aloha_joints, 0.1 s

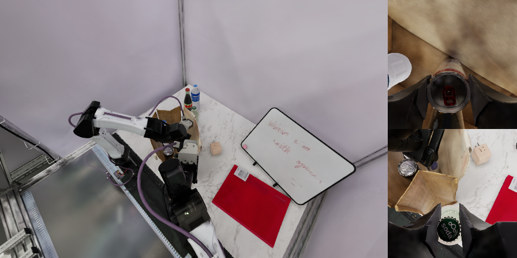R joints 70 61 69 -43 31 19, 164 -51 291, 70 52 -49, 59 -81 0, 24. L joints -44 82 58 -35 -27 -37, 276 120 123, 63 1 -77, 2 -100 1, 53. Camera -2 -240 858, 43 41 -80, 69 -72 0
[-0.763, 1.426, 1.008, -0.616, -0.468, -0.654, 0.62, 1.229, 1.059, 1.198, -0.750, 0.534, 0.338, 0.29]

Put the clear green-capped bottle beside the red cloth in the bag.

[-0.761, 1.436, 0.995, -0.609, -0.459, -0.654, 0.78, 1.230, 1.059, 1.193, -0.753, 0.527, 0.335, 0.00]
